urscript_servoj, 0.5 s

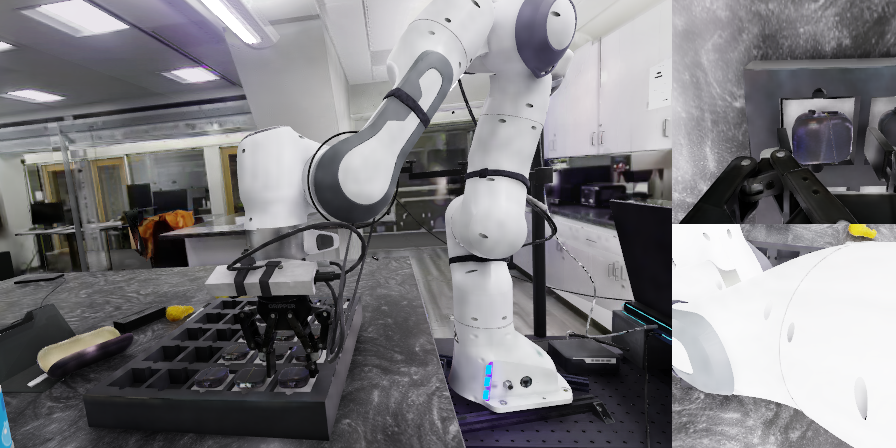R joints 0 -17 36 -151 14 135 118, 337 232 71, -1 1 -100, 99 -10 -1, 56. Camera 197 733 349, 11 -99 -13, -99 -10 -8
servoj([-0.0062, -0.3046, 0.6204, -2.6366, 0.2507, 2.3493, 2.0650])
rq_move(96)

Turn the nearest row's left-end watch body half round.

servoj([-0.0040, -0.3073, 0.6201, -2.6423, 0.2393, 2.3532, 2.0698])
